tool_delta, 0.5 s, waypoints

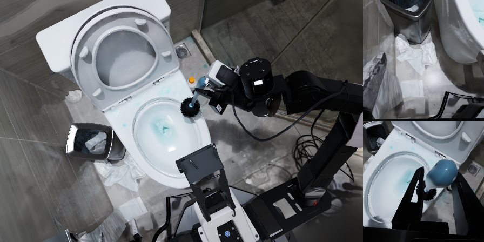R 57 559 198, -69 58 42, 51 -1 86, 28. L -209 783 -219, -34 57 75, 91 1 41, 101. Camera 1352, 0 98 18, 100 0 0

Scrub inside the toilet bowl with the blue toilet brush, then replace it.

R493579476479501515472 L500500500
